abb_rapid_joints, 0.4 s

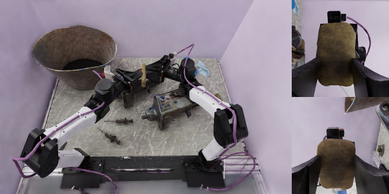R joints 21 94 65 28 -46 90, 367 -9 317, 40 92 -1, -2 -1 -100, 52. L joints -34 74 48 25 6 -90, 329 19 317, 77 -64 -2, 1 -1 100, 53. Camera -165 20 960, 52 -3 -86, -1 -100 3
T_ROB_R: MoveAbsJ [20.7,94.0,64.6,28.5,-45.9,90.4], vmax, fine, tool0;
T_ROB_R: g_MoveTo 52.3;
T_ROB_L: MoveAbsJ [-33.9,74.0,47.6,24.9,5.8,-89.8], vmax, fine, tool0;
T_ROB_L: g_MoveTo 52.6;

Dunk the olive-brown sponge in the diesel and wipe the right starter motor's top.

T_ROB_R: MoveAbsJ [20.7,94.0,64.6,28.5,-45.8,90.4], vmax, fine, tool0;
T_ROB_R: g_MoveTo 88.2;
T_ROB_L: MoveAbsJ [-33.9,74.0,47.6,24.9,5.7,-89.8], vmax, fine, tool0;
T_ROB_L: g_MoveTo 34.7;
